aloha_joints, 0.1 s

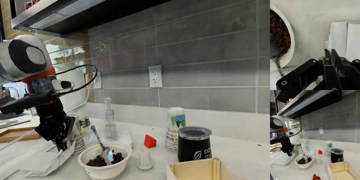R joints 15 -19 25 -163 -7 146 7, 195 -303 68, -16 -14 -98, 77 60 -21, 8. Camera -322 -135 276, 71 -70 -9, -70 -71 -7
[0.271, -0.330, 0.437, -2.845, -0.116, 2.543, 0.118, 0.09]

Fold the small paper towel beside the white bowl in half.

[0.356, -0.400, 0.428, -2.835, -0.023, 2.449, 0.096, 0.00]
